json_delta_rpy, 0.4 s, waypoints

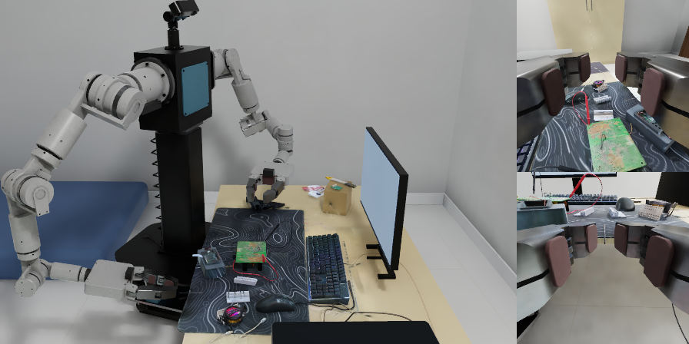R 189 -423 21, 92 35 -19, 35 -93 -4, 34. L 375 -120 258, 8 -99 -8, -100 -7 -4, 46. Camera 940 -1678 962, -32 88 -34, 94 34 0

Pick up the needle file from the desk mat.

{"right": {"position": {"x": 15.0, "y": 6.0, "z": -11.4}, "rotation": {"roll": -0.2, "pitch": -0.5, "yaw": 0.0}, "grip": 0.28}, "left": {"position": {"x": -2.0, "y": -0.1, "z": -1.7}, "rotation": {"roll": 0.1, "pitch": -0.1, "yaw": -0.1}, "grip": 0.44}}
